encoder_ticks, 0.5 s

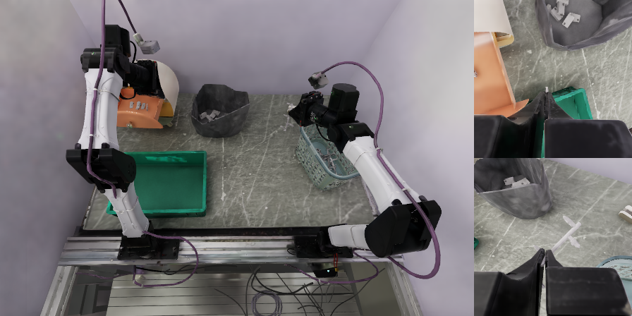R joints 8 77 68 -14 -22 -1, 400 -185 283, 79 49 -37, 47 -87 -13, 5. L joints 3 113 133 -73 22 6, 448 263 307, 58 -35 -74, -27 -93 24, 4. Camera -125 37 852, 51 -4 -86, -1 -100 4
2141,2927,2819,1892,1797,2040,5,2080,3336,3562,1219,2297,2115,4

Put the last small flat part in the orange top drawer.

1887,3079,3078,1452,1762,1730,0,2142,3351,3382,1503,2186,2197,0
